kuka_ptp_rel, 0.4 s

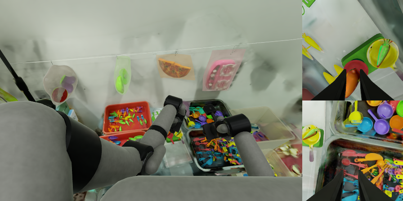R joints 19 22 -4 -131 -5 76 -20, 456 -196 128, 44 13 -89, 28 -96 -1, 21. L joints -6 -19 -20 -67 -11 75 0, 502 -32 68, 14 -6 -99, -42 -91 -1, 18. Torso joints 520. Base. Camera 65 59 739, 70 1 -71, 1 -100 -1

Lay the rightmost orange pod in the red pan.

R: GRIP(21.5)
L: PTP_REL {A1 -1.89, A2 -3.05, A3 2.68, A4 7.46, A5 -1.90, A6 -4.24, A7 0.00}
L: GRIP(16.1)
